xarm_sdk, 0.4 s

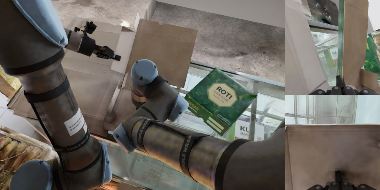R 386 139 16, 9 8 -99, -99 -6 -9, 1. L 568 308 77, 25 -83 -50, -30 -56 78, 2. Camera 5 -2 811, 49 17 -86, 32 -95 0
right.set_servo_cartesian([386.5, 138.6, 15.6, -174.6, 4.0, -86.3])
right.set_gripper_position(8)
left.set_servo_cartesian([568.1, 308.4, 77.3, 122.7, -22.8, 3.0])
left.set_gripper_position(16)

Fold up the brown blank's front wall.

right.set_servo_cartesian([386.6, 138.7, 15.6, -174.6, 4.0, -86.3])
right.set_gripper_position(0)
left.set_servo_cartesian([552.5, 309.9, 97.8, 114.1, -36.7, 3.0])
left.set_gripper_position(0)
